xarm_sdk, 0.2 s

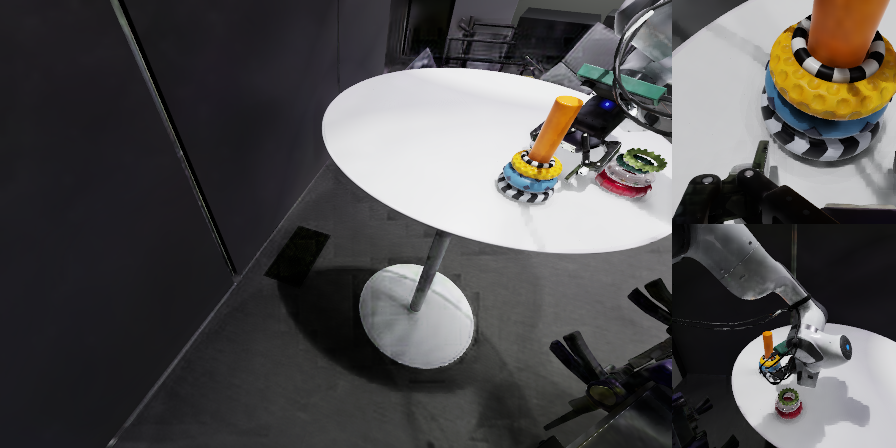R 548 -79 31, -7 76 -65, 100 9 -1, 88. Camera 272 544 403, 63 -30 -72, -43 -90 0
arm.set_servo_cartesian([548.3, -79.1, 30.8, -179.5, -49.5, 94.5])
arm.set_gripper_position(850)

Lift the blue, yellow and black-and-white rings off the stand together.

arm.set_servo_cartesian([546.5, -66.7, 32.9, -179.5, -49.7, 94.6])
